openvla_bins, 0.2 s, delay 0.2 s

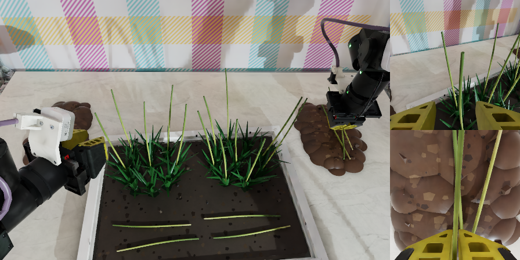R 338 -11 741, -1 53 85, 100 2 0, 3. L -179 16 541, 43 -52 74, 90 28 -33, 35. Camera 585, 0 -68 -73

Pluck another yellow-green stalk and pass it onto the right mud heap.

128 128 128 128 128 128 1 132 124 135 127 128 128 100
